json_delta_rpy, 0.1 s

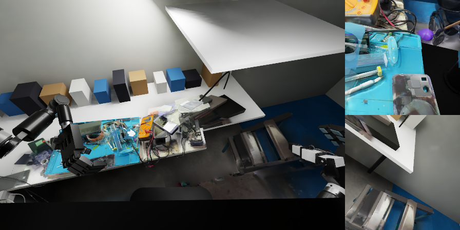R 296 -491 269, 62 20 -76, -18 98 11, 114, tips -112 -40 144, -161 -173 131, -136 -196 131, -110 -215 123. L 351 375 78, 38 -42 -82, -53 -83 18, 94, tips -113 50 140, -144 155 135, -118 175 135, -92 193 127. Base. Camera 44 4 760, 63 -2 -78, -1 -100 1

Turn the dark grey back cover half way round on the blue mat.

{"left": {"position": {"x": 0.4, "y": 3.5, "z": -9.7}, "rotation": {"roll": 1.0, "pitch": 0.0, "yaw": 0.0}}, "base": {"forward": 0.0, "left": 0.0, "turn_left": -0.1}}
